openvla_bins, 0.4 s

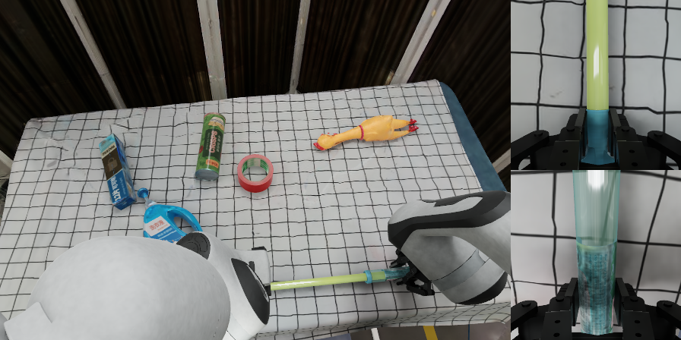R 344 246 797, -21 50 84, 9 86 -50, 26. L -13 277 780, 26 46 85, 9 86 -50, 16. Camera 851, 0 -50 -87

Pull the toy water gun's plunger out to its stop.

132 131 131 128 128 128 0 126 131 130 128 128 128 0
